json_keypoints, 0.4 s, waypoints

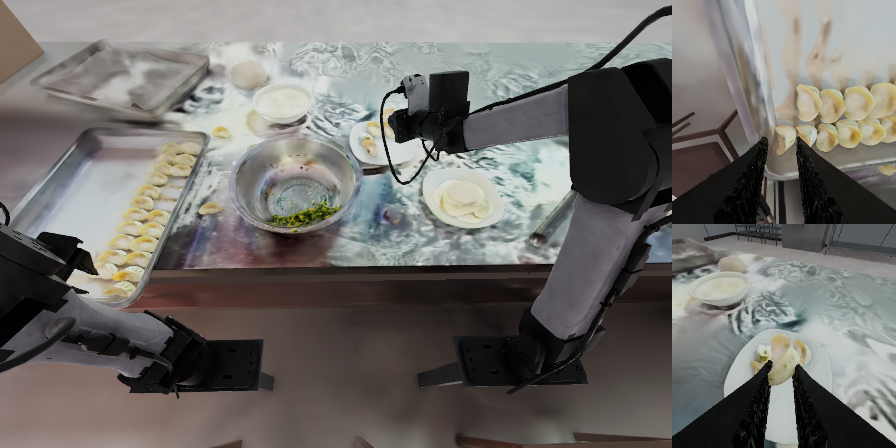R 533 -112 105, 80 35 -48, 41 -91 1, 22. L 131 491 67, 7 -1 -100, 98 -19 7, 32. Camera -59 51 541, 54 -2 -84, -2 -100 1
{"right": {"points": [436.2, -154.3, 162.3, 523.9, -92.4, 104.6, 541.2, -131.2, 105.0]}, "left": {"points": [122.2, 491.7, 186.6, 156.4, 485.8, 68.8, 105.3, 495.8, 65.0]}}

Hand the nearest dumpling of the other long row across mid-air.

{"right": {"points": [434.0, -157.5, 131.3, 517.3, -94.0, 69.1, 535.6, -131.8, 69.2]}, "left": {"points": [117.5, 489.3, 179.7, 152.7, 481.6, 62.1, 100.4, 491.6, 57.9]}}
